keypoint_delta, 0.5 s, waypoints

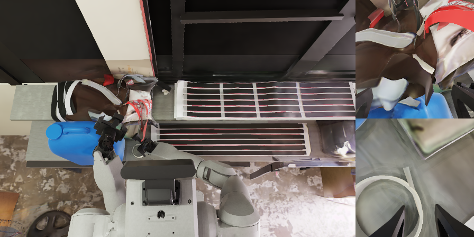R -215 1566 362, -34 90 28, 65 1 76, 35. L -300 1119 375, -3 62 78, 85 43 -31, 89. Camera 1580, 0 94 33, 100 0 0

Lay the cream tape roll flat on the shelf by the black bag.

R498500505496500498502501504
